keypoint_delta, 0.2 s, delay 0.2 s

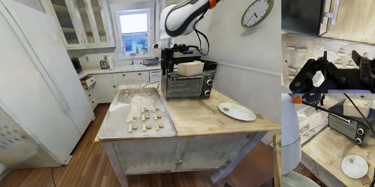R 163 182 584, 3 100 2, 18 2 -98, 66. Camera 428, -3 47 88, 100 7 0

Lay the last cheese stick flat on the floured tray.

R550456532489501497500498490
